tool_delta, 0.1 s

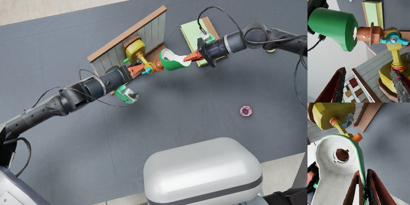R 118 778 363, -79 60 -7, 60 77 -22, 3. L -57 751 325, 70 43 57, -55 83 5, 51. Camera 1029, 0 96 27, 100 0 0

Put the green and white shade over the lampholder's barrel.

R499500502500500499497 L500500500500500500499
